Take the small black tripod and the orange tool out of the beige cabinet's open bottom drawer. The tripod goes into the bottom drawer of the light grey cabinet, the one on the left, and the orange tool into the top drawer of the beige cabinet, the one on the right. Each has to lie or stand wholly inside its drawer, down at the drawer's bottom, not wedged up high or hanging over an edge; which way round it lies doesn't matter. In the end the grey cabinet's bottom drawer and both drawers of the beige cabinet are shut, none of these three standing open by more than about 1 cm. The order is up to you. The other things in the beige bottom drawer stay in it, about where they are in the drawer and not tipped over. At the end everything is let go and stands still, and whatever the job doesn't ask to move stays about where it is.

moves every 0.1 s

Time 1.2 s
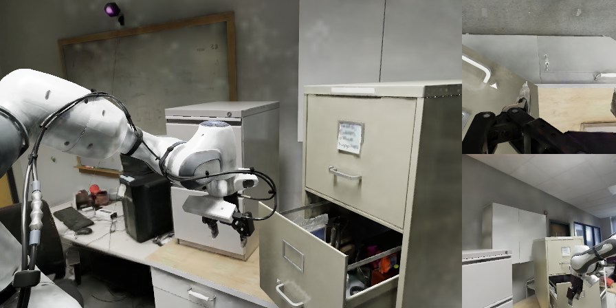C514 R497611444507598519414496550088e408517352

R515485502500503500500
R529471504500506500500
R544457506500510500500
R553450506499513501500
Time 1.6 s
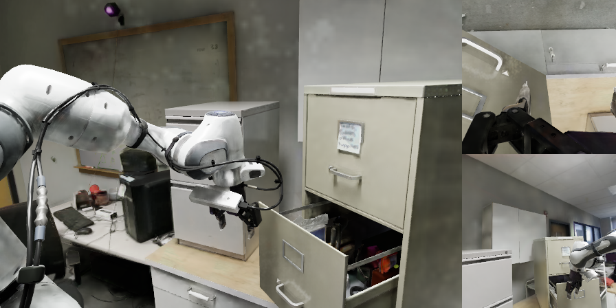C514 R504603445510598520416497555088e410516354

R558450507499515502500
R560453509498515502500
R558465511498515502500
R555476513498515502500
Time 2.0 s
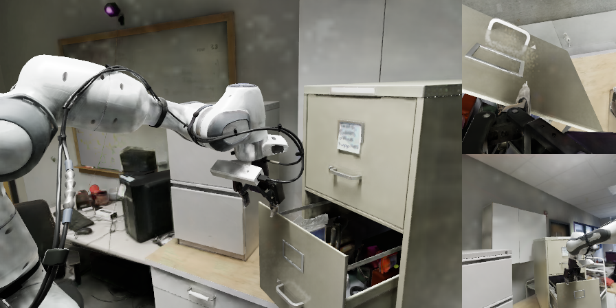C514 R521589446514597518425498566088e416516362

R544487512498512503500
R541498511497512503500
R541505511497513503500
R536512509497512503500
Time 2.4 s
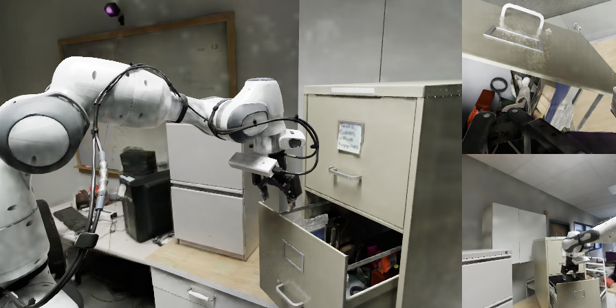C514 R533588449515598515433499574088e424517371

R532517508497511503500
R524519506497510503500
R519519505497509503500
R515518504497508503500
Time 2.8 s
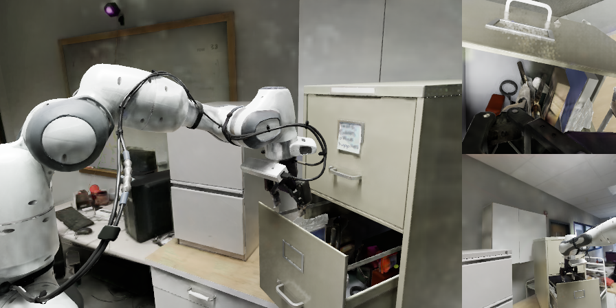C514 R540594451515598510440501580088e430519378

R513518503497508502500
R510518501497508502500
R508518500497508502500
R506513499498506502500
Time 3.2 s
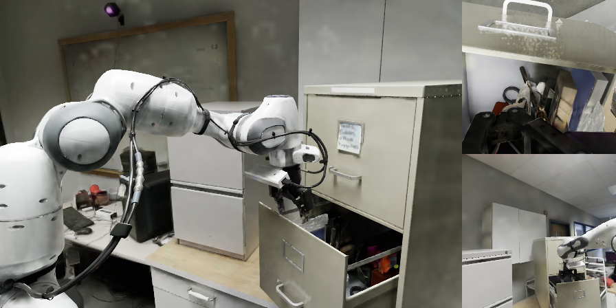C514 R543600451513599507445502584088e433521382

R504511498497506502500
R503509497497505501500
R501509497497505501500
R500506496497504501500
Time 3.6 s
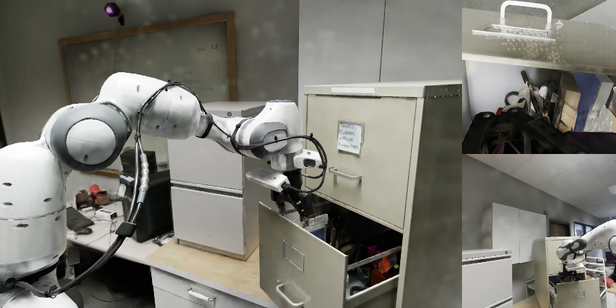C514 R543603452512599505449502586088e435522383

R498503495498503501500
R495501494498502501500
R492499492498502501500
R492499492498502501500
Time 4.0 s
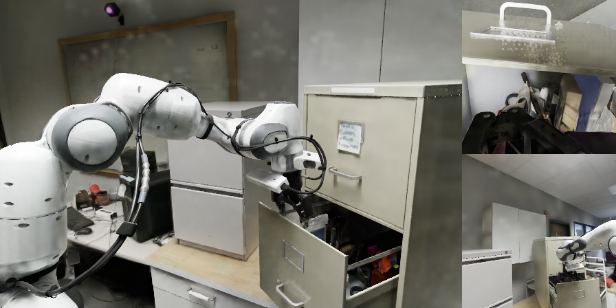C514 R543603452512599505450502586088e435522384

R492499492
R492499492
R492499492
R492499492
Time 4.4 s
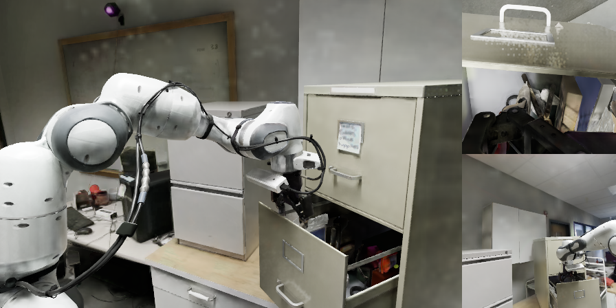C514 R542604451511599504450502587088e435522383

R493499493
R495499495
R497499497
R499500498
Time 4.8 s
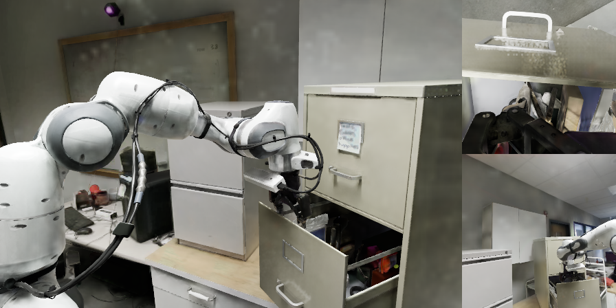C514 R541603450511599503451503587088e434521382

hold
hold
hold
hold
R501500502
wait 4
R498500499
R495500497
R490500495499500500500
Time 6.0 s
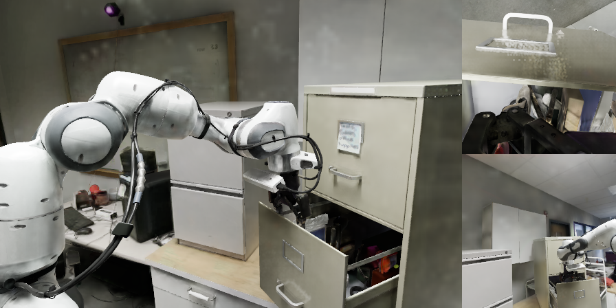C514 R540603449511599502451503587088e433521382

R486499493
R478499489499500501500
R472498486499501502500
R462498481
